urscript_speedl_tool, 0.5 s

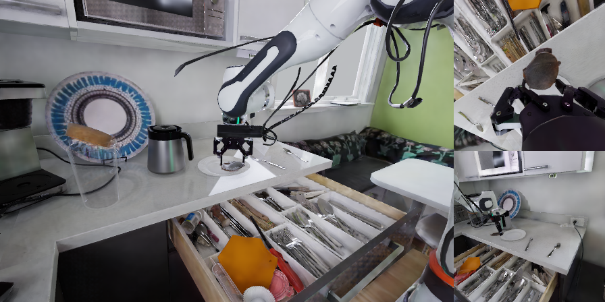R 34 314 771, 1 99 11, -100 1 -1, 79. Camera 382, 1 32 95, 100 -4 0

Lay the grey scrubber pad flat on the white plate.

speedl(in_tool([-0.119, 0.025, 0.011, -0.02, 0.05, -0.25]), a=5)
rq_move(75)
